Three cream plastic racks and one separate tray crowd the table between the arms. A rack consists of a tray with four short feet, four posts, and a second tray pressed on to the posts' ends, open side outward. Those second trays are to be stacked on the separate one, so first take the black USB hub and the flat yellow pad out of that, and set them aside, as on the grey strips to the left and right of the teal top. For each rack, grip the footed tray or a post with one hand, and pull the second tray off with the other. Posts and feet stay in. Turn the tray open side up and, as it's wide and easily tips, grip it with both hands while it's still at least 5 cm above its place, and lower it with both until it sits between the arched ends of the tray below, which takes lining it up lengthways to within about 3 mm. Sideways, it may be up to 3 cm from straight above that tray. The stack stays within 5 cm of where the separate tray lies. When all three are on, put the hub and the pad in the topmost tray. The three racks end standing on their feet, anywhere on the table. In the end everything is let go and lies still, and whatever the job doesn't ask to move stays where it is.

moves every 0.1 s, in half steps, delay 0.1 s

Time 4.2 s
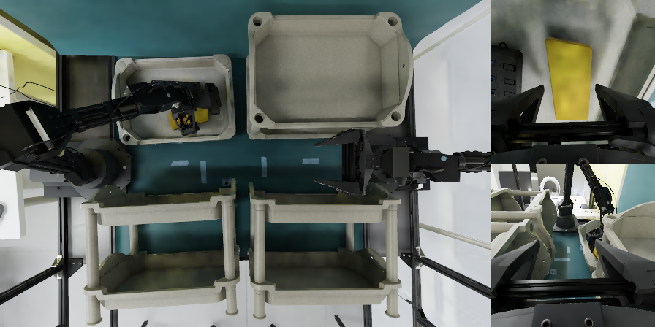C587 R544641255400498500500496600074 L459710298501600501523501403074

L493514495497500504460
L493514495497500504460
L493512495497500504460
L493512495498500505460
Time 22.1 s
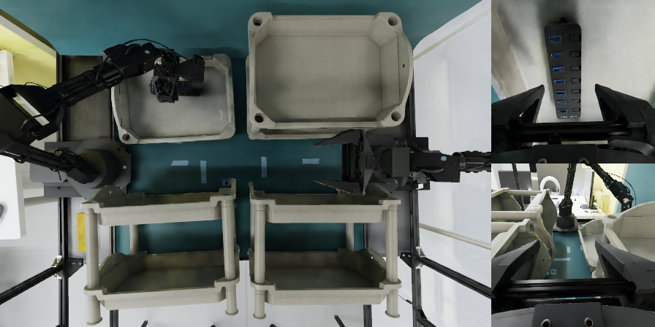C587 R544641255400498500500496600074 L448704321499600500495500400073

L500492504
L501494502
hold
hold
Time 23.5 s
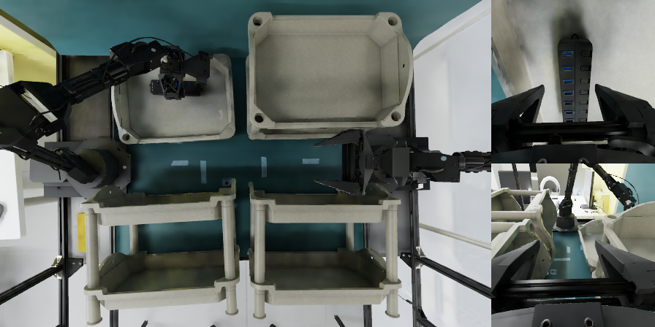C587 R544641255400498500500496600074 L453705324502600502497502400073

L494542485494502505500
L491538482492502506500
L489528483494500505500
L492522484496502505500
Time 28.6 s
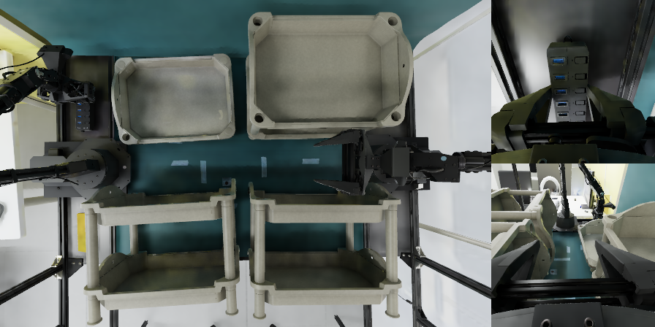C587 R544641255400498500500496600074 L371712311499600501600501500048

L496506497497498499523
L496504497497498499505
L497504499
L496502500
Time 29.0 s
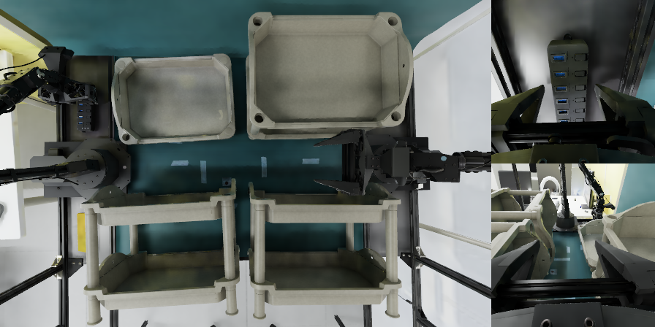C587 R544641255400498500500496600074 L371713310499600500600501500073

L496502500
hold
hold
hold
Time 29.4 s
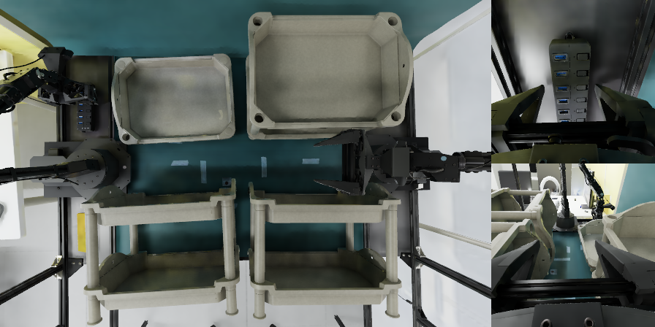C587 R544641255400498500500496600074 L371713310500600499600500501073

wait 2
R498500501501500493484 L499492503
R498502501500500487484 L499482503
R503510501499502458491 L503454496498502501500
R509522500498502431500 L504428491497502499500
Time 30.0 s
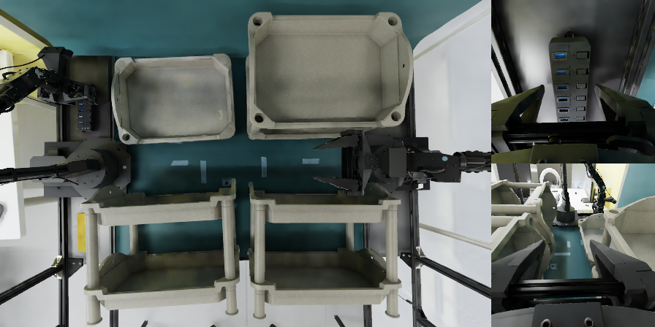C587 R544643255400506500500496600059 L371712310500600498600500501073

R523516501500506421500 L532400475484532495500
R533500503504506426500 L560382460473562491500
R526480507508506446500 L587382459472588490500
R518466509507506465500 L596388468477598487500
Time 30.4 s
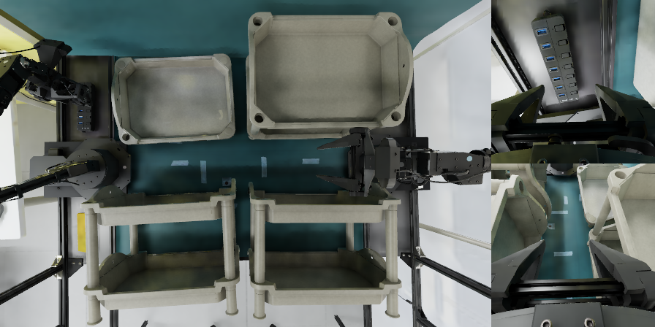C587 R549646256413549504502495600059 L377695304502599486597495478073

R514464509507506478500 L602404472482600482500
R514470509507504483500 L607416472482600478500
R515474508507502487500 L616426467484600474500
R514476511507502487500 L619432465485600472500
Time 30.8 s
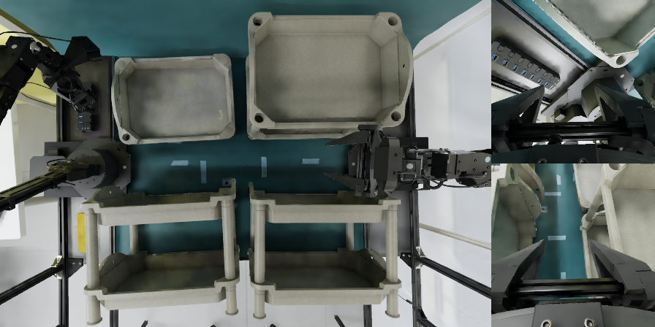C587 R552642257422561509504490599059 L395680299500596473565479427073

R515478508508502489500 L626438460486600469500
R515480508506502490500 L628442456485598467500
R515480508507500492500 L633446452486598464500
R516482510507500492500 L635448448490598463500
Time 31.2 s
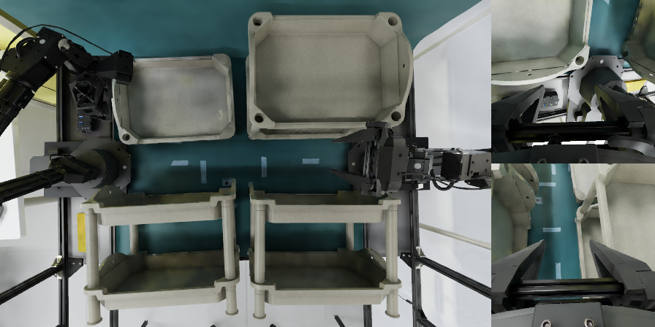C587 R555640259426567512504486599059 L416669293499594465506465406073

R516482510508500494500 L641448443492598459500
R517482511508502494500 L647450440496596457500
R517480511508500494500 L653450434498594454494
R519480510506500495500 L658450427500594453494
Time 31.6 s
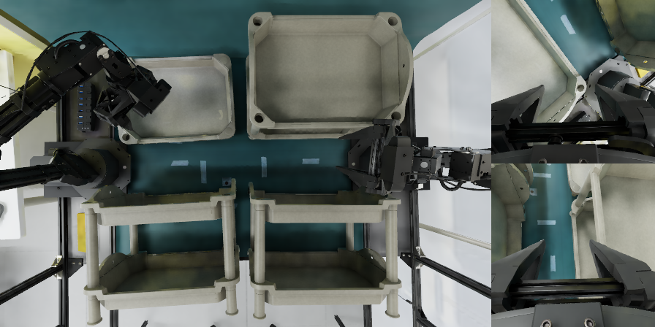C587 R558639261430570516503481598059 L441661284500593462444469423072

R520480512506500495500 L664452422503590449495
R520480512506500495500 L669452417506586447500
R521478514506500495500 L673454417509576444500
R521480514506502495500 L675456416511570443500
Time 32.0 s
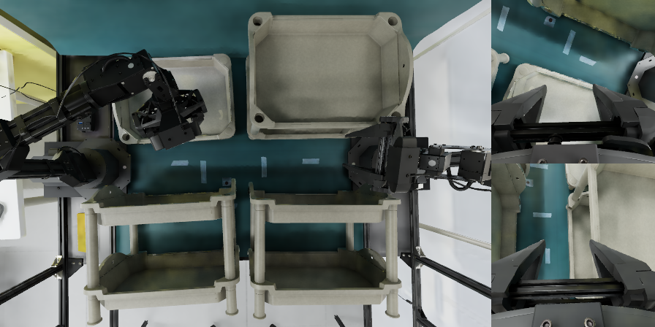C587 R561637262434573517500477597059 L469654273507593463406494466066

R523480515507502496500 L676460418511558443500
R523482515509502495500 L677462420511550443500
R522480516509500495500 L681468424511536443495
R521482514508500494500 L683472428508524446495
